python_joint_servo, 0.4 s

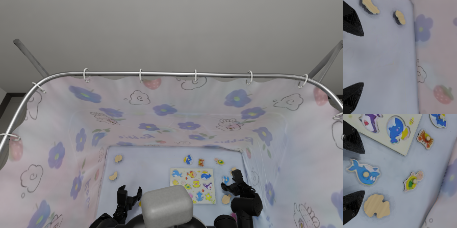R joints 29 -22 -21 -130 16 60 53, 294 -392 43, 44 16 -88, 38 -93 2, 72. L joints 61 37 -1 -143 32 20 26, 251 230 88, 76 -8 -64, -10 -99 0, 88. Camera 77 -24 1343, 49 1 -87, 1 -100 0
right.servo_j([0.512, -0.378, -0.360, -2.263, 0.274, 1.054, 0.929])
right.gripper.move(0.072)
left.servo_j([1.058, 0.642, -0.022, -2.494, 0.555, 0.344, 0.459])
left.gripper.move(0.088)

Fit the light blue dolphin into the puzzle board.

right.servo_j([0.485, -0.366, -0.356, -2.219, 0.268, 1.055, 0.918])
